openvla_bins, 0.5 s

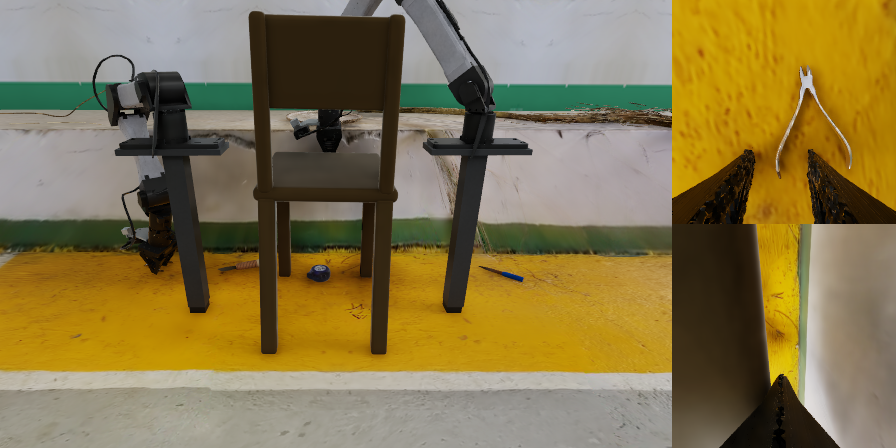R -18 -187 1084, 1 89 46, -1 -46 89, 0. L -518 124 1143, -25 84 48, 25 -43 87, 40. Camera 585, 1 -92 -39

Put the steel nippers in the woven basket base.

130 165 56 88 127 125 0 128 128 128 128 128 128 110
